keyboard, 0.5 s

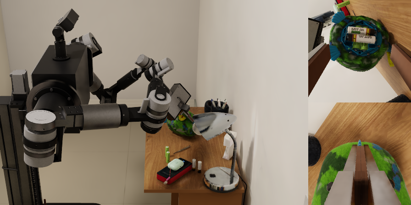R 164 984 1868, 62 78 10, -53 51 -67, 0. L 61 1000 2057, 19 28 -94, 30 90 33, 57. Camera 1083, 0 43 90, 100 0 0

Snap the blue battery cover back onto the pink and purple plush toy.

R> d11 r1 w10 q9 L> a10 r12 w125 k12 q16 j13 x1
